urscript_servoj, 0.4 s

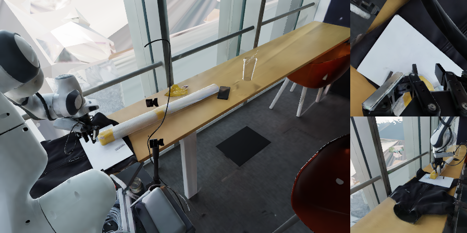R joints 8 29 -22 -121 22 144 19, 542 -131 132, -5 6 -100, 76 65 0, 36. Camera -299 -121 863, 65 -39 -66, -57 -82 -7
servoj([0.1443, 0.5017, -0.3835, -2.1119, 0.3841, 2.5080, 0.3400])
rq_move(150)

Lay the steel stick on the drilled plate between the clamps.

servoj([0.0566, 0.5370, -0.4303, -2.0763, 0.4906, 2.4629, 0.4949])
rq_move(152)
